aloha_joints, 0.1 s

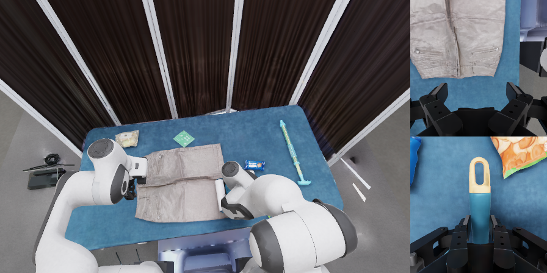R joints 21 1 -11 -159 -32 155 81, 363 -200 60, 1 -23 -97, -100 -8 0, 27. L joints 0 -40 1 -152 1 113 44, 338 252 313, 1 1 -100, -100 -2 -1, 85. Camera 45 -36 1181, 50 0 -87, -4 -100 -2
[-0.007, -0.696, 0.017, -2.658, 0.016, 1.972, 0.766, 1.00, 0.359, 0.023, -0.185, -2.774, -0.560, 2.710, 1.405, 0.32]

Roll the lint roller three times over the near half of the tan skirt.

[-0.007, -0.696, 0.017, -2.658, 0.016, 1.972, 0.766, 1.00, 0.327, 0.022, -0.220, -2.783, -0.603, 2.726, 1.381, 0.00]
